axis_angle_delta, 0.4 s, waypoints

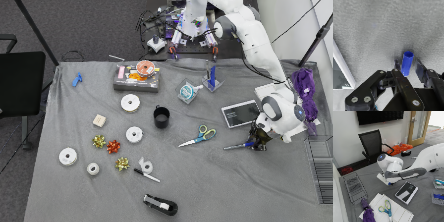R 715 257 17, 5 -35 -94, 99 17 -1, 34. Camera 1208 -183 1381, -45 1 -90, 0 100 1

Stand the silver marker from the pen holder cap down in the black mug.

position: 0.5 -2.1 4.9; rotation: 0.99 0.14 0.01 10.0; gripper: 3.4
